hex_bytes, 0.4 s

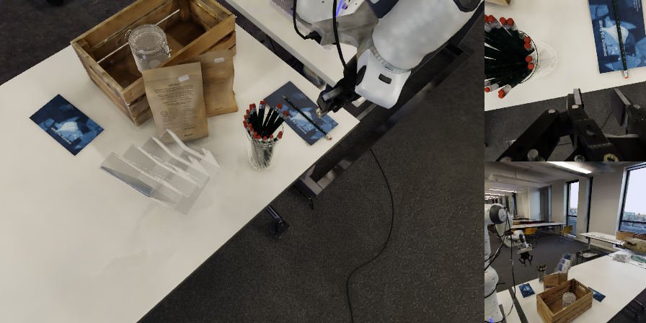R 180 637 447, -29 95 10, 85 20 49, 36. Camera 827, 0 89 46, 100 -1 0

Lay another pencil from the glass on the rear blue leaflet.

80263973488F761981979
